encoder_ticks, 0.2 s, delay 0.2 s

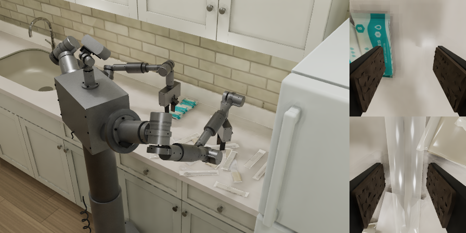R joints 153 -104 -81 -48 10 103 47, 560 -138 22, -1 1 -100, -41 -91 0, 40. L joints 38 87 -55 -82 -49 102 12, 494 223 61, 0 1 -100, -94 -33 0, 47. Camera -553 -1268 1275, 48 67 -56, 81 -59 0
3789,868,1121,1501,2159,3218,2581,40,2480,3035,1419,1118,1495,3208,2183,47

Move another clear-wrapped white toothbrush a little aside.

3786,867,1120,1505,2158,3211,2580,36,2486,3035,1421,1115,1498,3206,2180,47
